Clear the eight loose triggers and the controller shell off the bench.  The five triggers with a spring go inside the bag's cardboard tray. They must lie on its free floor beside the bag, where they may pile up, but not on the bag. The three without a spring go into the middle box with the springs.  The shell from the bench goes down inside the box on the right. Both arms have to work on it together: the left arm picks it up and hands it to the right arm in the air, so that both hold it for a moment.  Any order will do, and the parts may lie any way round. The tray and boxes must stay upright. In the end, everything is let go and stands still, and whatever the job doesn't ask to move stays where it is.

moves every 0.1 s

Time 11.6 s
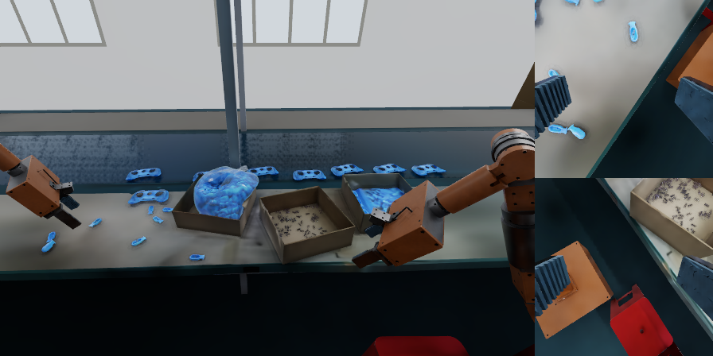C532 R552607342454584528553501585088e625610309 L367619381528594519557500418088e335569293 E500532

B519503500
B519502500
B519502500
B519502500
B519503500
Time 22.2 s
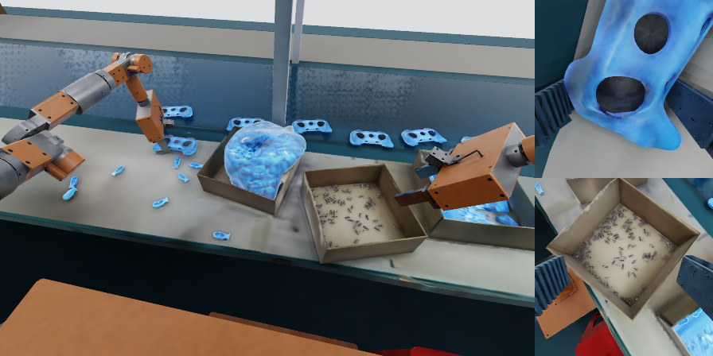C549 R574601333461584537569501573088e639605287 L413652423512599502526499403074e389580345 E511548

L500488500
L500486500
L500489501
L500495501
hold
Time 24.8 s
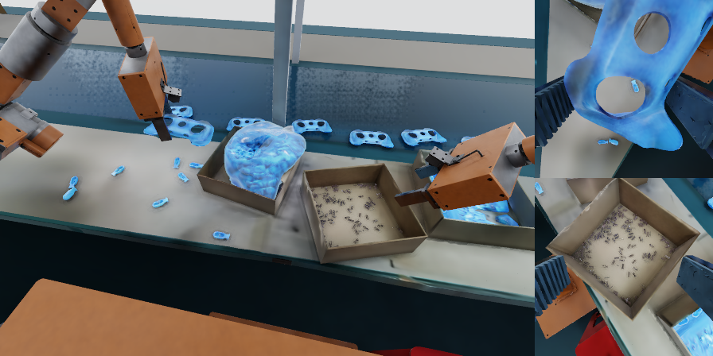C549 R574601333461584537569501573088e639605287 L443594372503600502519501402074e386567346 E511549

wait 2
L508503499e505502501
L528510496499500499490e521507505
L553519491e541512509
L577526483498500500490e560516509
L594530472498501499490e575518506
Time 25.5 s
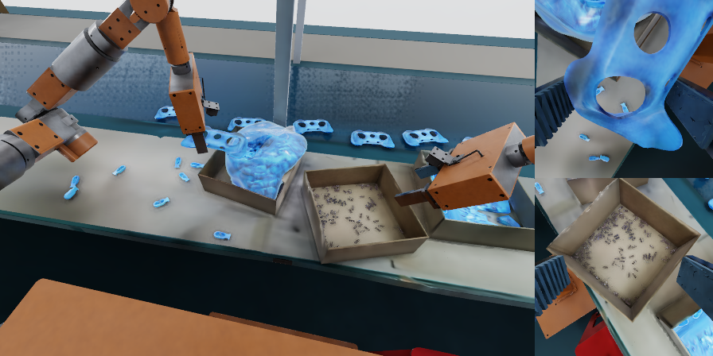C549 R574601333461584537569501573088e639605287 L468602367504600500521500402074e404571348 E511549

L603529460499502498490e583519499
L605526448500503498490e587518492
L602521440501503497490e585514484
L592515437501503496490e577511479
L576509440501503496490e565507477
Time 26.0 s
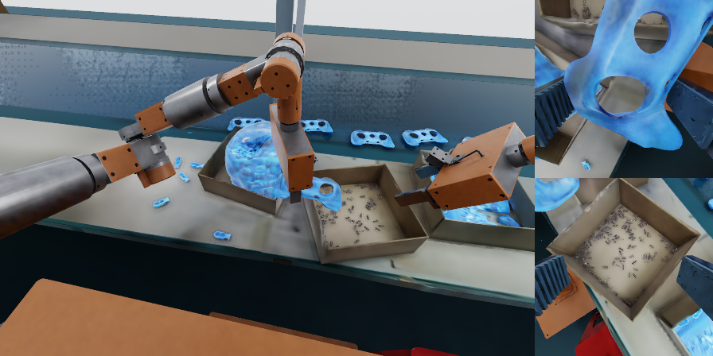C549 R574601333461584537569501573088e639605287 L519613340509600501518500402074e443579343 E511549

L556504451501502497490e549504480
L533501470e529502486
L513500488e511501495
L502500498
hold
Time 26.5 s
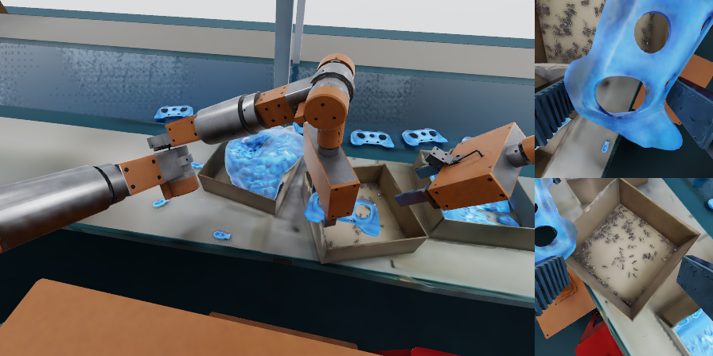C549 R574601333461584537569501573088e639605287 L531613329512599502516500401074e457579338 E511549

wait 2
R485502498501497501500e498501501
R452506489504489504500e494505501
R430511477505483507500e491508501
R442510475504486506500e493508500
R475506487501494503500e497504499
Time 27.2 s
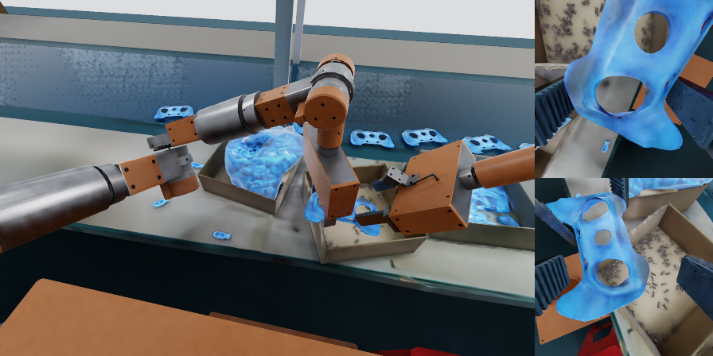C549 R551605325447579533553501585088e637607288 L531613329512599502516500401074e457579338 E511549

R496502497
hold
hold
hold
R498504500500503499500
R497508500500505499500
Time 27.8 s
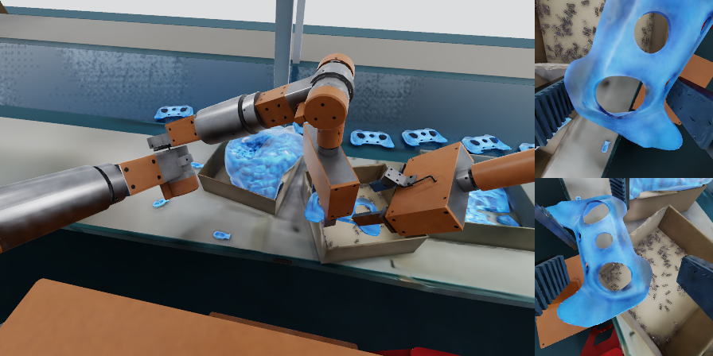C549 R551606326448578534556501583088e636608287 L531613329512599502516500401074e457579338 E511549

R496508500500504499500e482514501
R497508500500504499500e477517501
R495505499500503500500
R497505500
R498506500
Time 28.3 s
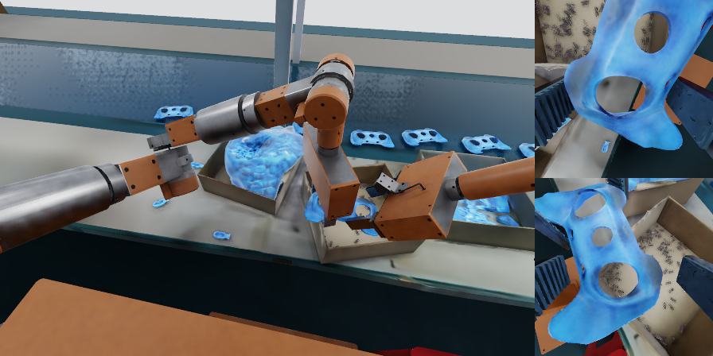C549 R549609326451579537561500580088e630613287 L531613329512599502516500401074e457579338 E511549

R498506500e485513497
R499505500e482514498
R496504500
R498504500
R499504500
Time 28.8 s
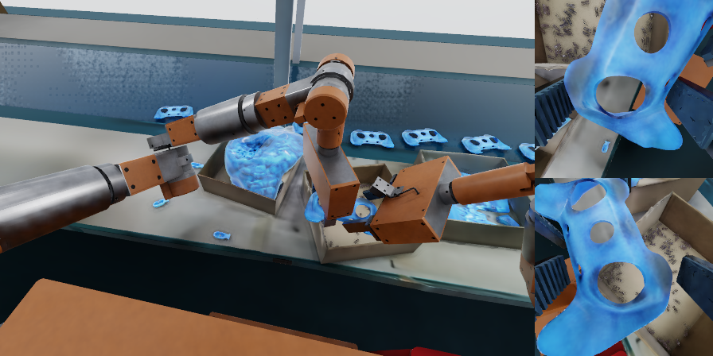C549 R548612326451579537561500580088e626618286 L531613329512599502516500401074e457579338 E511549

R499504501e490508498
R499504501e487509498
R497504499
R498504500
R499504501
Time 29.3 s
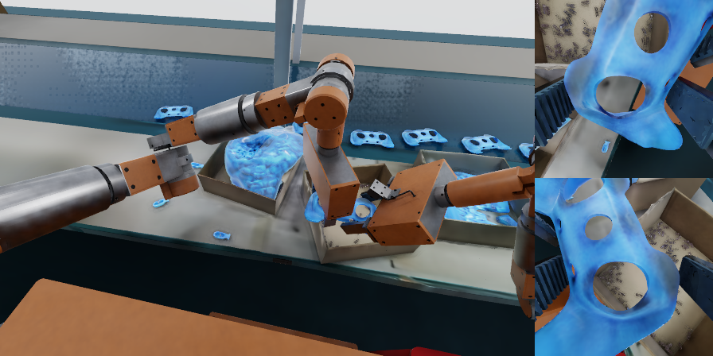C549 R548614326451579537561500580088e623621284 L531613329512599502516500401074e457579338 E511549

R499504500
R499504500e491507498
R499503500e491505499
hold
hold
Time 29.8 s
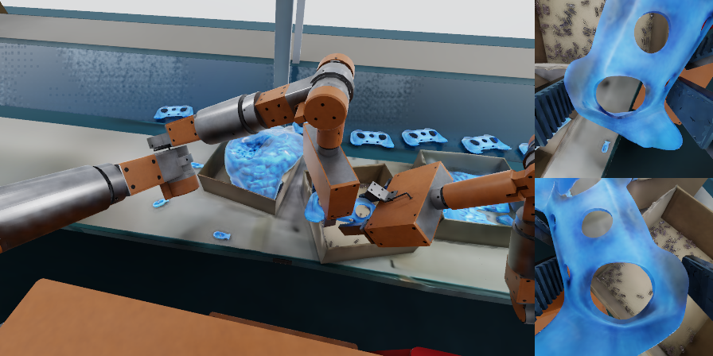C549 R548616326452579537561500580088e621623283 L531613329512599502516500401074e457579338 E511549

hold
R500500500500500500493
R500500500500500500493
R500500500500500500486
R500500500500500500486
R500500500500500500486
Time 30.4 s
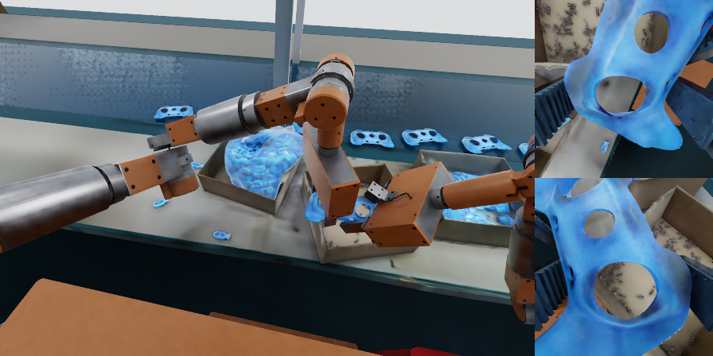C549 R547615326451579537561500579076e621623283 L531613329512599502518500402074e457579338 E511549

R500500500500500499486
R500500500500500499486
R500499500500500500493
R500500500500500500493
R500500500500500500493
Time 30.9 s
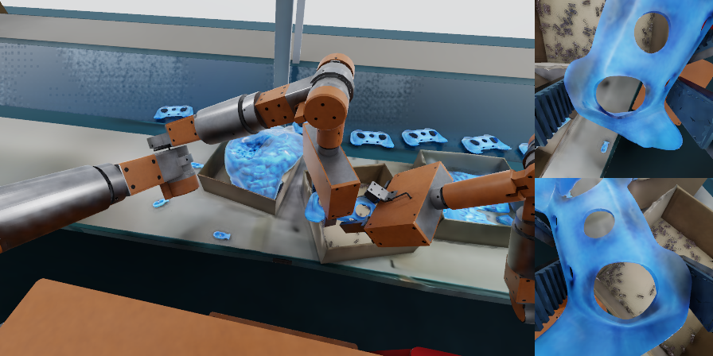C549 R547615326452579537561500579075e621623283 L531613329512599502517500402074e457579338 E511549

hold
hold
hold
L500501500500500499515
L500500500500500499515
L500500500500499500509
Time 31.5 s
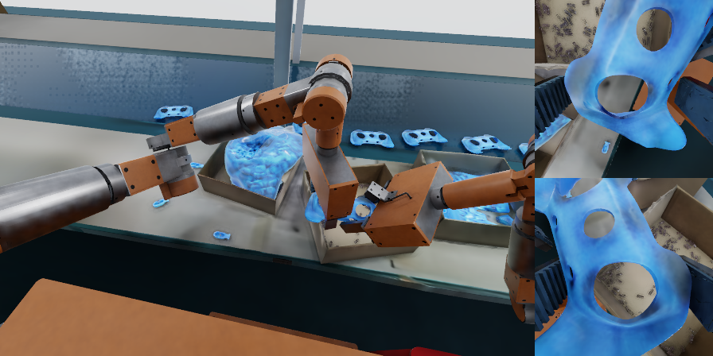C549 R547616326452579537561500580075e621623283 L531614329512599502517499401088e456580338 E511549

hold
hold
hold
L500494500
L499488500
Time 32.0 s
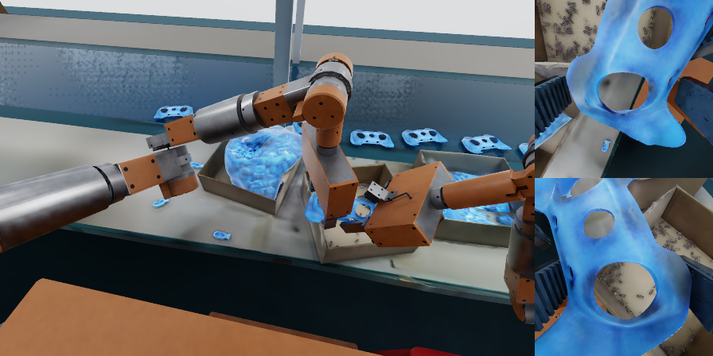C549 R547616326452579537561500580075e621623283 L531613329512599502517500401088e457580338 E511549

L500486500e512507491
L500486500e516512488
L501487497
L500486499
L500491500e509504493
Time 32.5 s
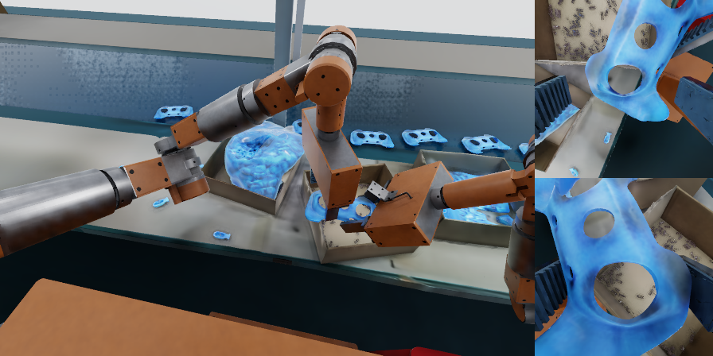C549 R547615326452579537561500579075e621623283 L530605330512599502518500402088e461580335 E511549

L501497500e508508493
L502501498
L500500499
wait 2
R509502508499503500490e507498499
R532508528497513499490e524492496
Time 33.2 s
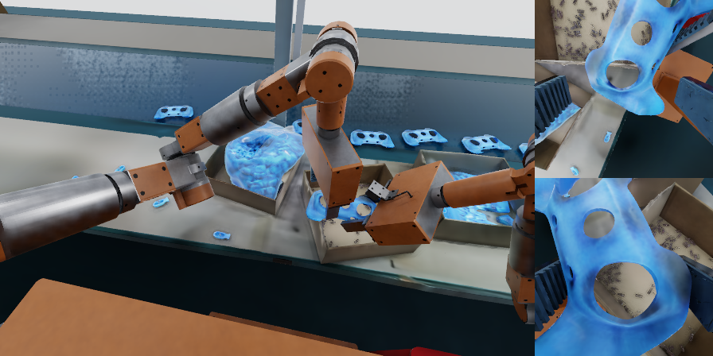C549 R550617329453580538564501577075e624621282 L530605330512599502518500402088e463582334 E511549

R565514550495524498490e545484490
R600517564494533497490e560476484
R629516566495539496490e566471476
R646512556497541496490e564468471
R647507539498538496490e556470468
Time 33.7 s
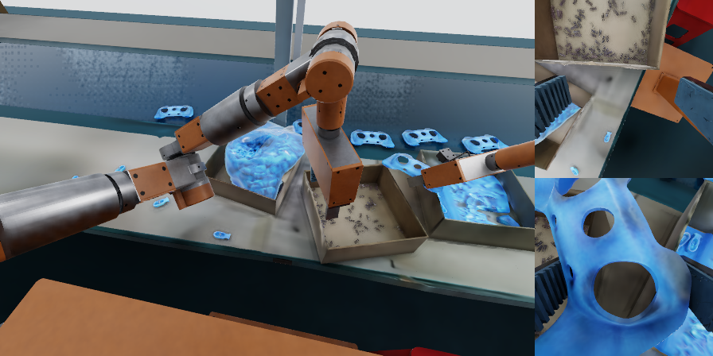C549 R610624360487585551597501523075e652610272 L530605330512599502518500402088e463582334 E511549

R626503521499531497490e542475471
R581500508501520498490e525485480
R532500501501508499490e510494491
R506500500
hold
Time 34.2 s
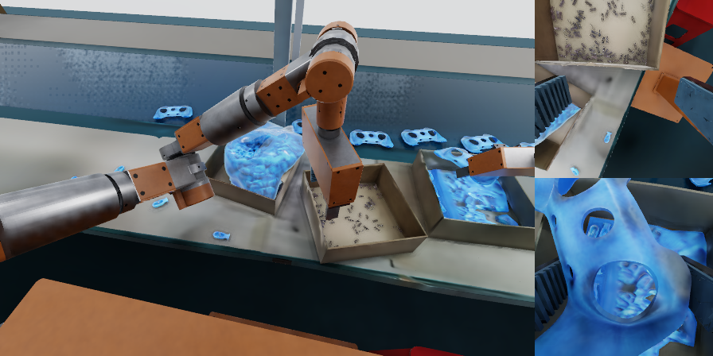C549 R638624363502585553600499499075e663604263 L530605330512599502518500402088e463582334 E511549

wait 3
R504513495500502499490e505502491
R512542482500507498490e515507467
R516565467500510498490e522509449
R512557466499508499490e518506455
R506527481499503499490e508502478
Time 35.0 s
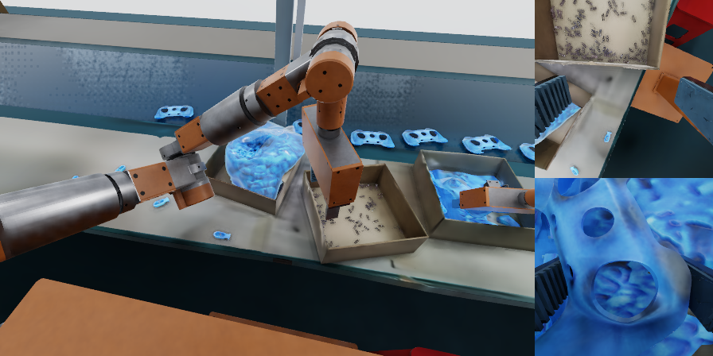C549 R643646352510585552599496487075e669606248 L530605329512599502517500402088e463582334 E511549

R502505496
hold
hold
hold
R500500500500500500514
R500500500500500500514
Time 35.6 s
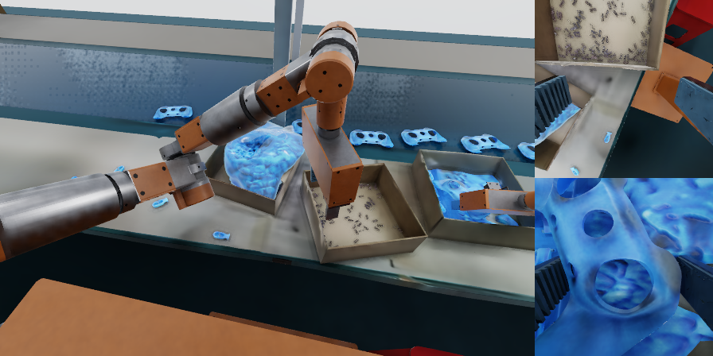C549 R643646352510585552599496488084e670606247 L530605330512599502518500402088e463582334 E511549

R500500500500500500509
hold
hold
hold
R499494499
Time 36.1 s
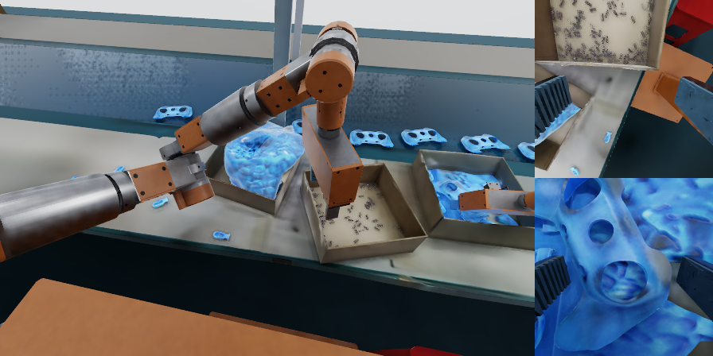C549 R643645352510585552599496488088e670606247 L530605330512599502518500402088e463582334 E511549

R499488499
R499488500
R500494500e496505502
Re496506501
R498502500
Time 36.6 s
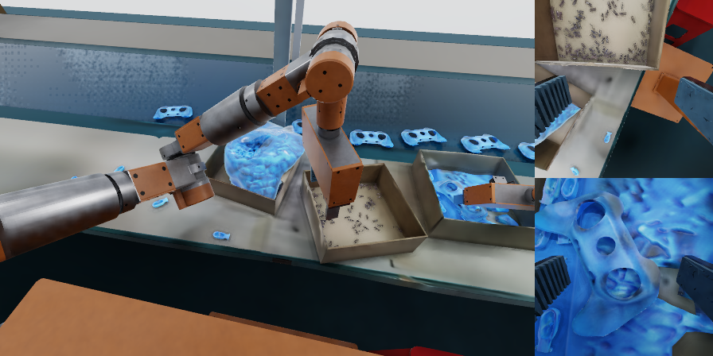C549 R643641353510584554599497487088e669606249 L530605330512599502518500402088e463582334 E511549

hold
hold
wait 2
R500484499e501495505
R499449496e501485517
R499423491e501478525
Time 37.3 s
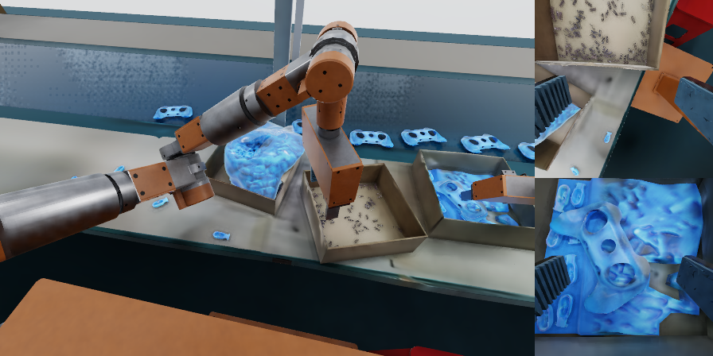C549 R643629350510585551599496487088e669604252 L530605330512599502518500402088e463582334 E511549

R499434492e501480521
R499470497e501490510
R499493500
hold
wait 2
L488510504501504501500e488506505
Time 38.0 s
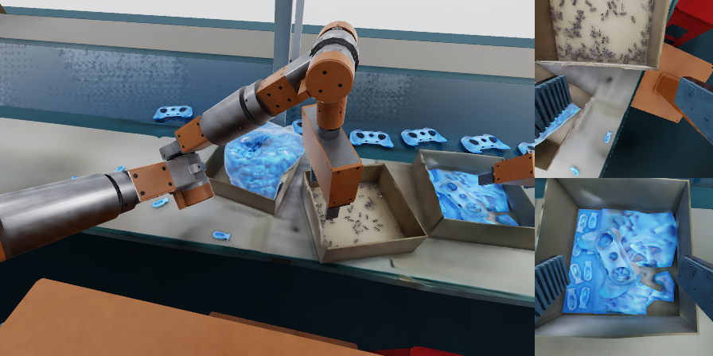C549 R642616349510584553599497487088e670599257 L530605329512599502516500401088e461583334 E511549

L459531508502512503500e460520515
L434546508502518506500e439529520
L442540503501515506500e447524514
L473519501500506503500e476511505
L494505501
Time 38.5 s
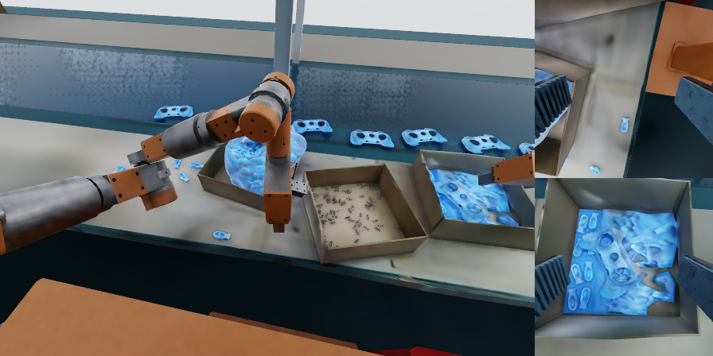C549 R642616349510584553599497487088e670599257 L508621331505600502496502400088e441592340 E511549

hold
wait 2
L490508503e490506501
L463528509500503501500e461522502
L433548511499507503500e430536499
L415557505498508504500e414540492
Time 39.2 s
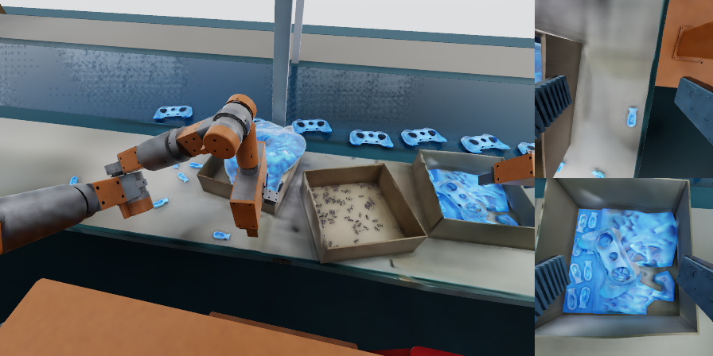C549 R642616349510584553599497487088e670599257 L490634334504600501488502401088e425601340 E511549

L418550497498508505500e418533486
L443532494499506504500e445519488
L475513497e476507494
L495503499
hold
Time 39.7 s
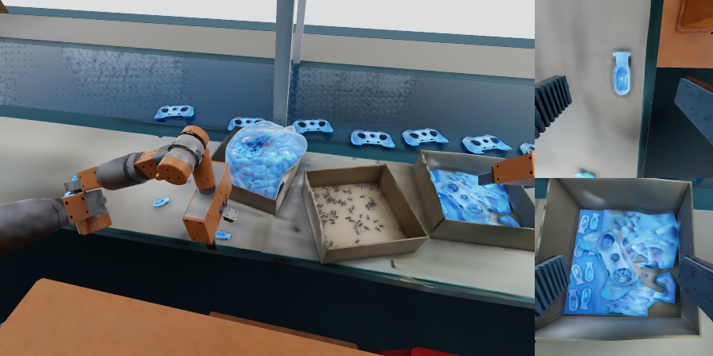C549 R642616349510584553599497487088e670599257 L471645333499600500482500402088e404609335 E511549

hold
hold
L500503500500499500493
L501506500500500500493
L501506500499500500486e509521487
L501505500499500500486e513526483
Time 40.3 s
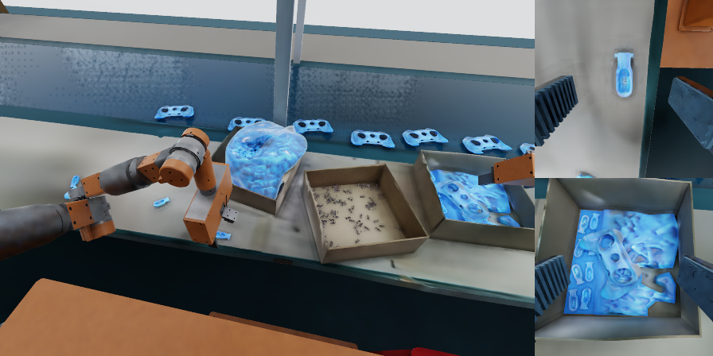C549 R642616349510584553599497487088e670599257 L471646333500600500481500402074e405613333 E511549

L503506497499500499486
L502506498500500500486
L500505500500500500486e510516488
L500504500500500500486e512519485
L503505497499500500486
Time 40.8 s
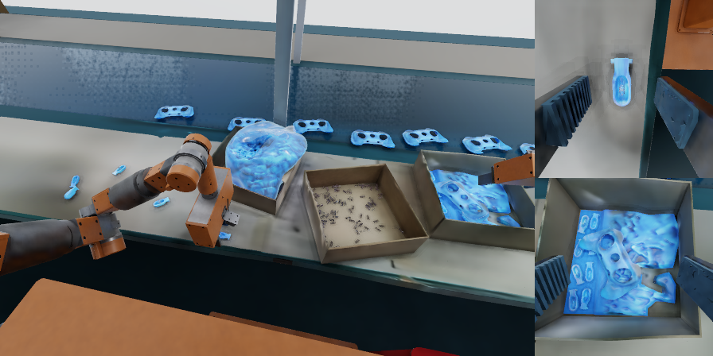C549 R642616349510584553599497487088e670599257 L472649333500600500482500402050e409621327 E511549

L502504499499500500486
L501504500500500500486e507511490
L500504500500500500490e509514488
L502504498499500499495
L501504500
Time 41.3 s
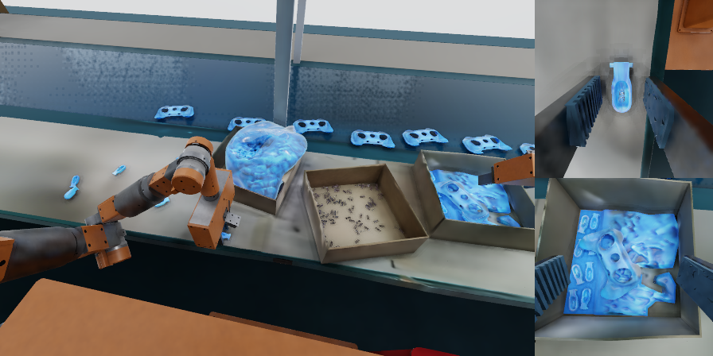C549 R642616349510584553599497487088e670599257 L472651333500600499481499402034e412625324 E511549

L501504500
L500504500e507509491
Le508509492
L501501498
hold
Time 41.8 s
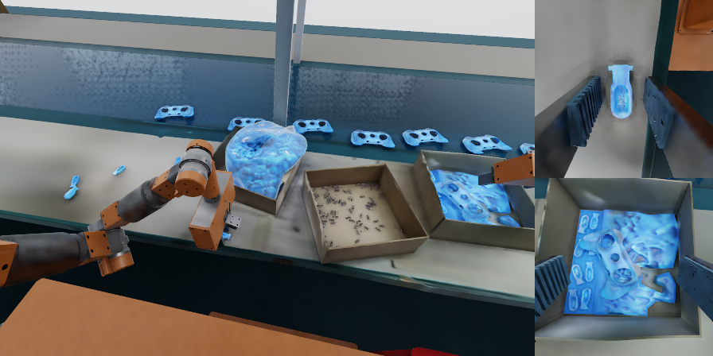C549 R642616349510584553599497487088e670599257 L472652333500600499481499402034e413627321 E511549

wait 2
L500500500500500500495
L500500500500500500495
L500500500500500500490
L500500500500500500490
L500500500500500500490
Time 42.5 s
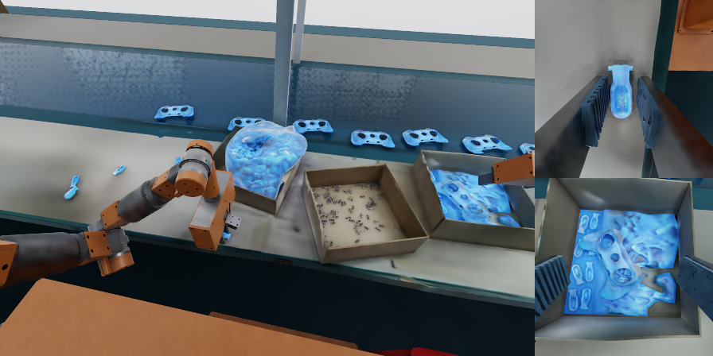C549 R642616349510584553599497487088e670599257 L472652333500600499481499402021e413627321 E511549

L500500500500500500490
L500500500500500500490
L501500500500500500492
L500500500500500500492
L500500500500500500495
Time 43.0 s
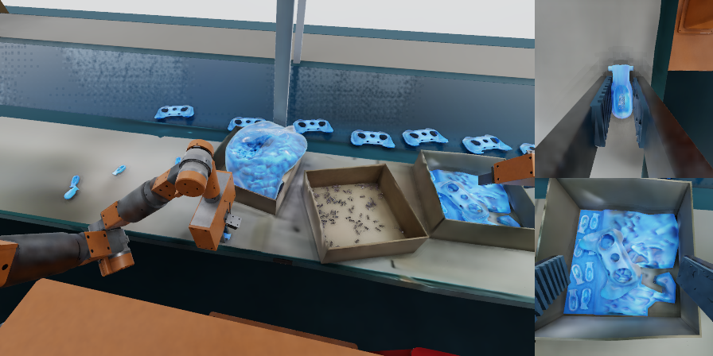C549 R642616349510584553599497487088e670599257 L472652333500600499481499402016e413627321 E511549

L500500500500500500495
L500494500500500500505
L500488500
L501487501
L501493501
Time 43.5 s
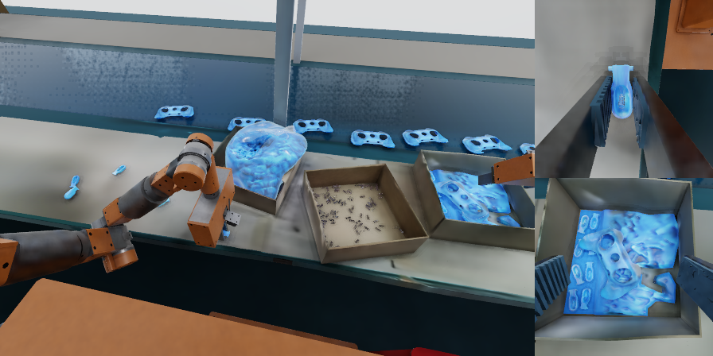C549 R642616349510584553599497487088e670599257 L472649333500600499481499402016e415626322 E511549

Le505503497
Le504504496
hold
hold
hold
L499499504500501500500e497496504
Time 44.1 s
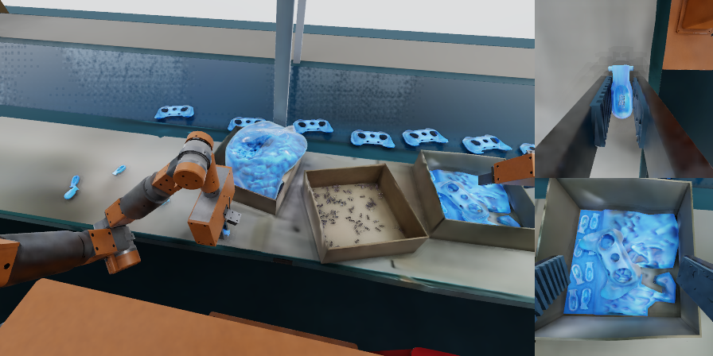C549 R642616349510584553599497487088e670599257 L473648333500600499481499402016e415625323 E511549

L497494514500505500500e488484516
L494487527499509500500e477467529
L489479538499510499500e467452537
L485471544499509498500e461441537
L483464544498507496500e460437532
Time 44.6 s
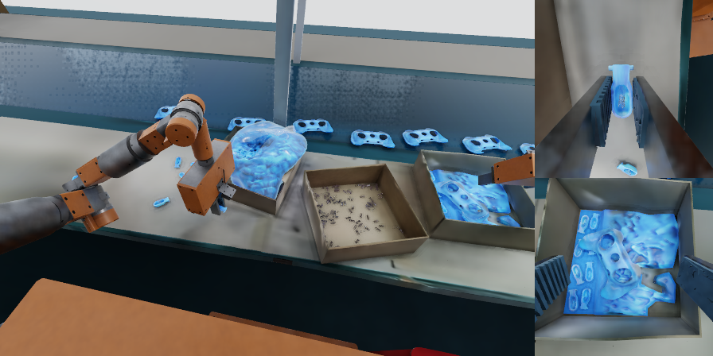C549 R642616349510584553599497487088e670599257 L469638348504600495464497407016e402606337 E511549

L485461540498505494500e462440524
L488464532499502494500e469450515
L491475521500500496500e481468508
L496490509e492488502
L499498502
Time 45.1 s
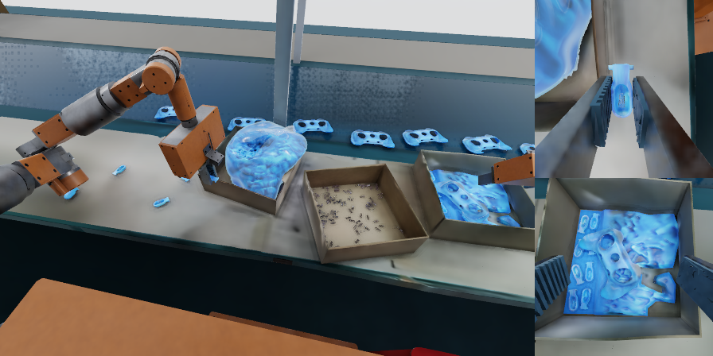C549 R642616349510584553599497487088e670599257 L465626359511599493461498408016e390587343 E511549

hold
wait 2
L502501509500501498500e495493501
L504502531498501492500e484478502
L501499552499499488500e476467502
L496496549502497490500e479471501
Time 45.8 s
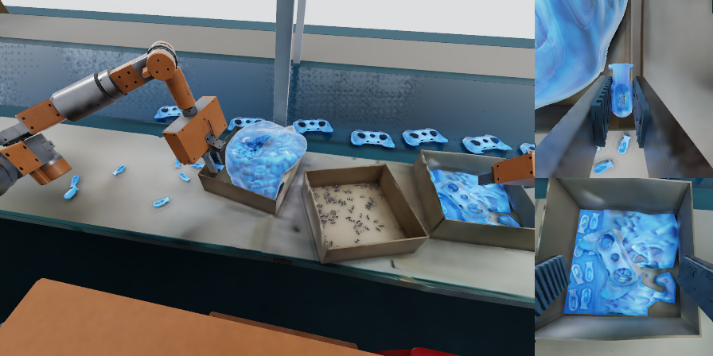C549 R642616349510584553599497487088e670599257 L467627373523597492461502408016e385580344 E511549

L495497523502498496500e490486500
L497499505
hold
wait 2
L501518500e501510498
L502553500e500529493
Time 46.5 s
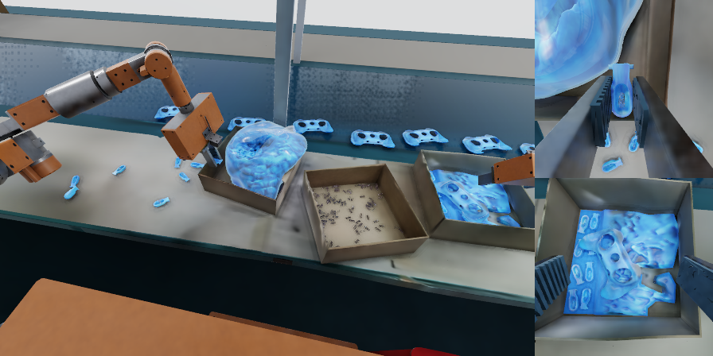C549 R642616349510584553599497487088e670599257 L466632378526597494462505408016e382579343 E511549

L501561498e500533491
L499533496e500518495
L499508498
L500500500
hold
hold
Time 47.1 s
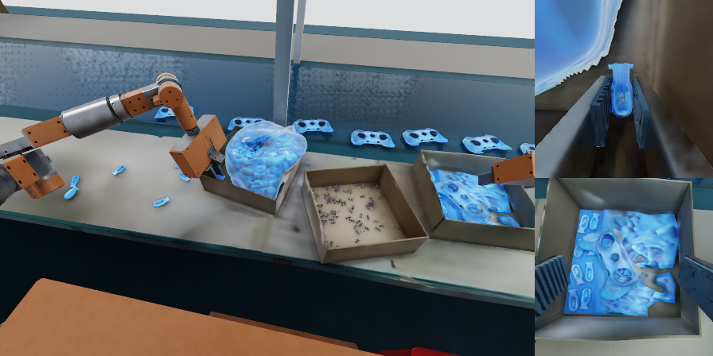C549 R642616349510584553599497487088e670599257 L465644377525597493462503407016e382586341 E511549

L500500500500500500514
L500500500500500500509
hold
hold
hold
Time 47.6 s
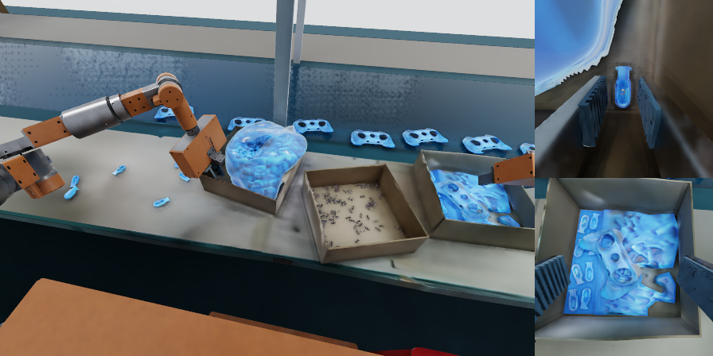C549 R642616349510584553599497487088e670599257 L465644377525597493462503407025e382585341 E511549

hold
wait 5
L496477510501502501500e505486506
L487433525502505503500e511460514
L487421527503505503500e512453515
L496456515503502501500e507474507
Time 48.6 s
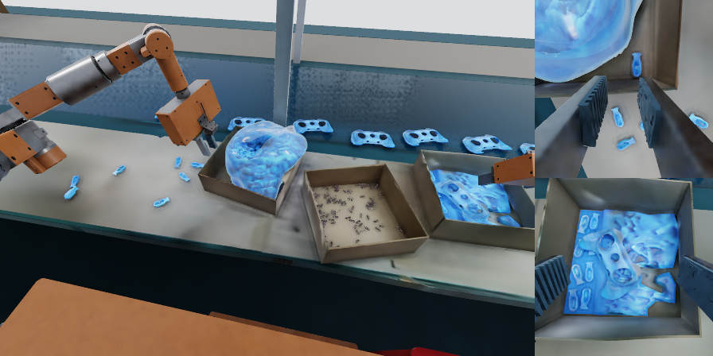C549 R642616349510584553599497487088e670599257 L462622384522598495457505410025e385574345 E511549

L500489503
hold
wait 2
L493508501501502502500e497503499
L474527503503509506500e488511494
L454546502505515510500e478519489
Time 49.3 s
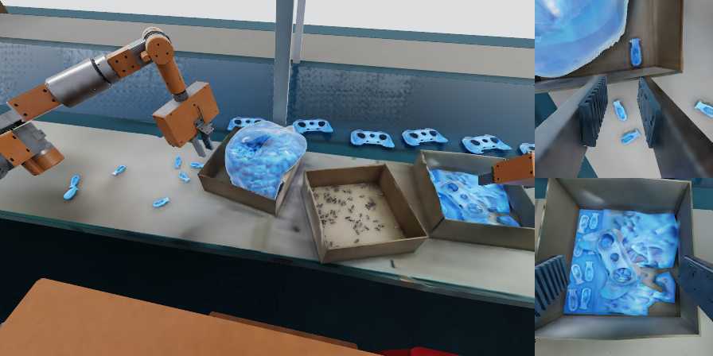C549 R642616349510584553599497487088e670599257 L455628386515599497448505415025e383575344 E511549

L443554498505518513500e473522485
L446549495503518513500e475520485
L464533495502512508500e483513490
L486514497501505503500e492505495
L496503499
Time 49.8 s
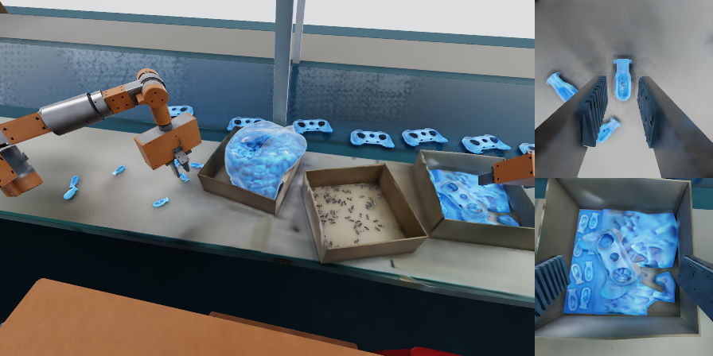C549 R642616349510584553599497487088e670599257 L436646384500600499431499428025e374583339 E511549

hold
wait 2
L501507500e501503500
L501520500e501510498
L500523499e501512497
L499513499e501507498
